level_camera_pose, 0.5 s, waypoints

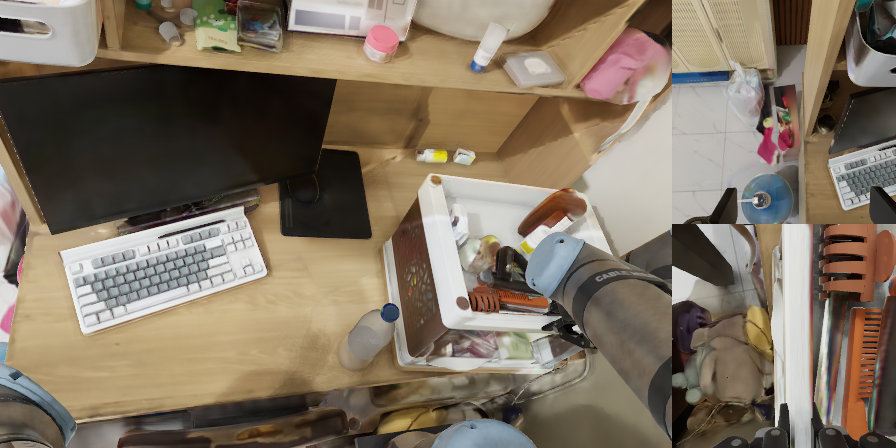R 547 667 312, -1 100 7, -5 -7 100, 15. L -416 321 315, -10 87 48, 98 1 18, 88. Camera 947, 20 81 55, 97 -24 0
R637667328499600507495493600015 L396580329490587548598501518088

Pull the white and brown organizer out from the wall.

R637667319499600508495492600000
